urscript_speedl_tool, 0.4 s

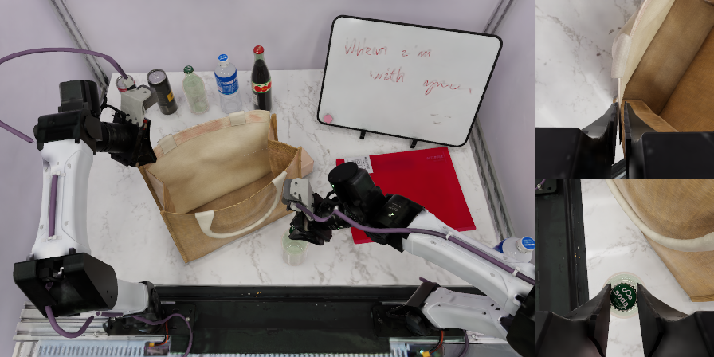R 26 798 317, -84 54 9, 11 1 99, 25. L -283 723 463, 43 78 47, 84 -14 -53, 7. Camera 970, -3 87 48, 100 4 0

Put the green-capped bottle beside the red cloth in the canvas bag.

speedl(in_tool([0.047, -0.002, -0.029, 0.00, 0.01, 0.00]), a=5) # right
rq_move(255) # right
speedl(in_tool([0.018, -0.044, 0.021, -0.26, -0.18, -0.24]), a=5) # left
rq_move(255) # left
